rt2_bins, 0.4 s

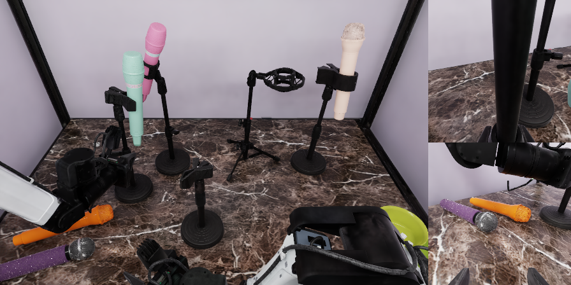R 119 143 79, 54 83 -11, 84 -55 -1, 55. L 396 225 128, 94 -28 -21, -29 -96 -2, 25. Camera -171 -21 648, 77 2 -64, 2 -100 -1

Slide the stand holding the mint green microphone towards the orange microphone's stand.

0 128 128 128 128 128 128 104 112 98 123 125 132 139 255
